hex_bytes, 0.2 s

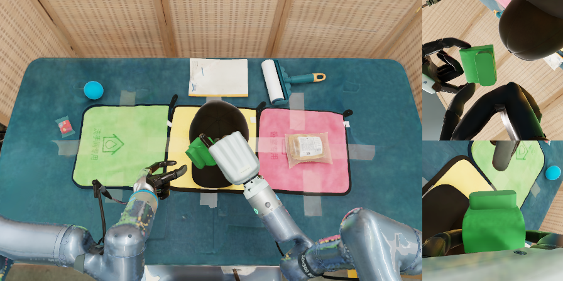R 0 648 238, -53 78 34, -52 -61 60, 64, tips -15 89 124, -26 142 138, -35 86 99, -47 84 79, -64 80 73. L -84 667 204, 63 4 78, -57 70 42, 50, tips 30 90 116, 51 135 131, 46 83 83, 57 81 65, 70 83 52. Camera 851, -1 93 38, 100 1 0

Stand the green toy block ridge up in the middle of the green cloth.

8068488187BA7EE805D248008008008008008008008008008008008008008008008007DC7E87F27B07A8782800800800800800800800800800800800800800800800
